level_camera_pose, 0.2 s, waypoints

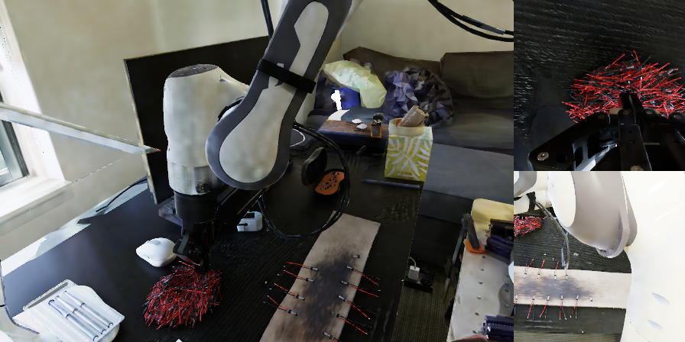R -118 428 501, -7 100 0, -37 -3 -93, 4. Camera 497, -2 44 90, 100 5 0
R470607375493600500463497407004

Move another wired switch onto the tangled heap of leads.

R465612374495600502462500408000
